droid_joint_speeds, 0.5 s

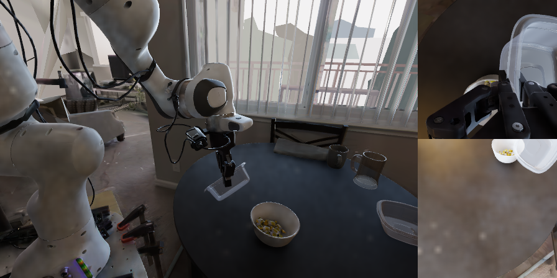R joints 51 -15 -60 -150 -36 139 42, 420 -86 229, 0 -18 -98, 37 91 -17, 12. Camera 75 -506 624, 50 76 -42, 83 -56 -1

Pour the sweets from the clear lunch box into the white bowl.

[1.29, -0.06, -1.17, -0.02, 0.92, 0.13, -0.81, 1.00]
